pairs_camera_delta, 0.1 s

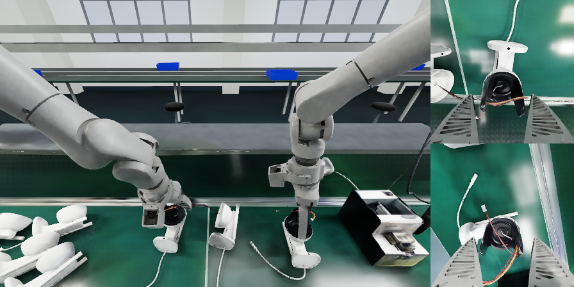R 281 246 572, 19 85 49, 33 -52 79, 115. L -151 225 610, 0 58 82, -100 2 -1, 114. Base. Camera 627, 0 -84 -55

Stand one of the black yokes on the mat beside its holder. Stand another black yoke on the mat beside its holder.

R: position x=+0 y=+0 z=+0 grip=-3 | L: position x=+0 y=+0 z=+0 grip=-2 | base forward=+0 left=+0 turn_left=+0.0
